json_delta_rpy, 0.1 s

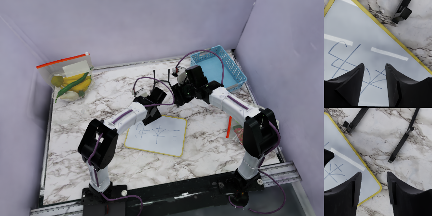R 397 -61 130, 45 51 -73, 62 -77 -16, 45. L 334 80 56, 42 9 -90, 43 -90 11, 40. Camera -105 48 971, 48 -3 -88, -8 -100 -1

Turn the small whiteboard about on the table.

{"right": {"position": {"x": 1.4, "y": 9.0, "z": -4.0}, "rotation": {"roll": -0.6, "pitch": 0.6, "yaw": 2.1}, "grip": 0.50}, "left": {"position": {"x": -10.3, "y": 1.7, "z": 0.0}, "rotation": {"roll": -0.5, "pitch": 0.3, "yaw": 2.0}}}
